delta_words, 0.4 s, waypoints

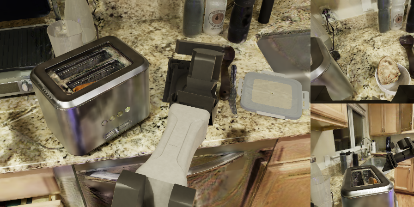R 47 564 595, -18 41 90, 97 21 10, 39. Camera 711, 0 71 70, 100 0 0

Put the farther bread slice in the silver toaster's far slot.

R right 70 down 13 away 34 tipnear 15 cw 25 tipright 3 close 1
